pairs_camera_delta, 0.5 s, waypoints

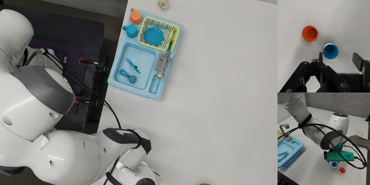R -20 319 938, -12 9 99, -23 -97 6, 67. Camera 1053, 0 -6 -100

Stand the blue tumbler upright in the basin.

position x=+3 y=+15 z=+53 rotation rx=+0.0 ry=-1.1 rz=-1.7 grip=-1
